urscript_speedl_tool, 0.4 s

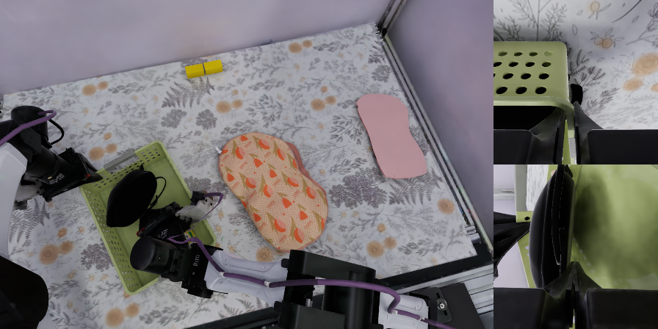R -235 715 146, -45 41 80, 44 88 -20, 0. L -359 701 224, 1 100 -1, -52 1 85, 7. Camera 772, 0 94 34, 100 0 0

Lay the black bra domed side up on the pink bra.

speedl(in_tool([-0.003, -0.013, 0.005, 0.10, 0.02, 0.10]), a=5) # right
rq_move(255) # right
speedl(in_tool([0.000, 0.000, 0.000, 0.00, 0.00, 0.00]), a=5) # left
rq_move(255) # left
